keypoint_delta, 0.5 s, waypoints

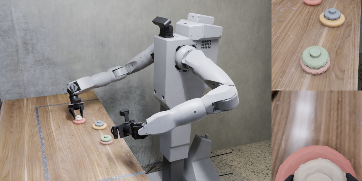R -388 868 1853, 28 75 -60, -91 0 -42, 47. L -89 746 1450, -54 34 77, 82 0 57, 89. Base. Camera 903, 0 34 94, 100 0 0

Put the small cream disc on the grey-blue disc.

R536450483455501480539500519 L500500500504500503496500498 B500500500
